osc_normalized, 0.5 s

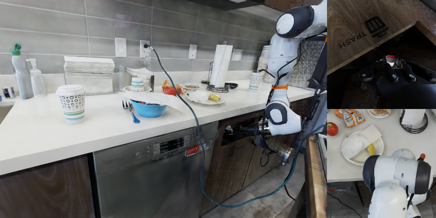R 445 -244 -196, 86 -2 -52, 33 78 52, 37. Camera 236 720 273, 58 -73 -36, -76 -64 7

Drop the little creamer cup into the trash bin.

[0.093, -0.039, -0.032, -0.006, -0.071, -0.042, -0.21]
